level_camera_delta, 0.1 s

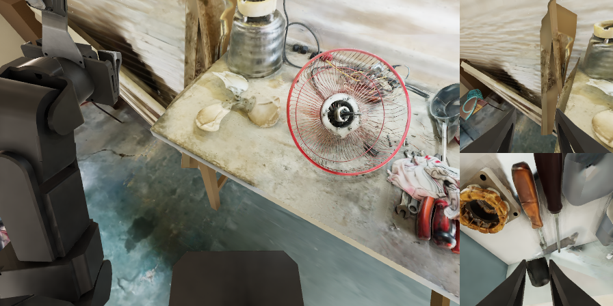R 882 335 50, 21 95 21, -59 -6 81, 26. L -214 215 314, 3 27 96, 97 22 -9, 45. Base. Camera 432, 0 87 50, 100 0 0

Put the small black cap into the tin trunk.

R503527501496501502489 L500500500500500500501 B500500501
